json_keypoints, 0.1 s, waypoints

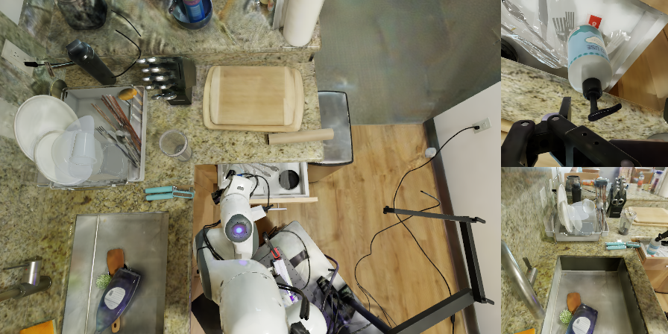R 465 -142 231, 46 -16 -87, 21 97 -7, 89. Camera 312 -126 1123, 17 -13 -98, -60 -80 0
{"arm": {"points": [409.9, -122.4, 335.3, 453.8, -194.9, 234.4, 476.9, -88.8, 227.0]}}

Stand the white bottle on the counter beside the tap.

{"arm": {"points": [396.3, -131.0, 321.9, 442.6, -212.0, 228.9, 465.1, -106.9, 212.2]}}
